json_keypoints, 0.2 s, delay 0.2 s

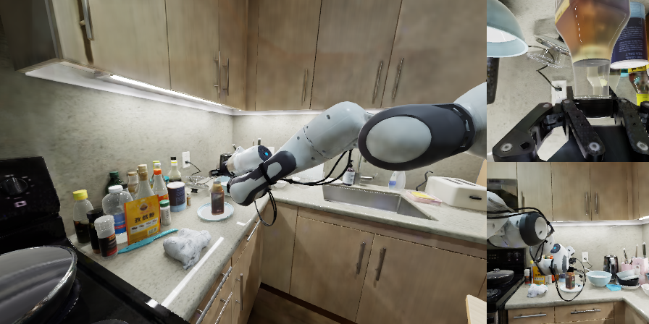R 936 72 208, 90 8 -42, -8 100 0, 40. Camera 268 438 434, 76 -62 -21, -63 -77 3
{"arm": {"points": [827.6, 62.8, 258.6, 938.6, 42.0, 207.9, 933.5, 101.8, 207.9]}}

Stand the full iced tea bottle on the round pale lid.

{"arm": {"points": [831.1, 63.5, 252.6, 940.1, 62.6, 201.5, 938.4, 82.8, 201.5]}}
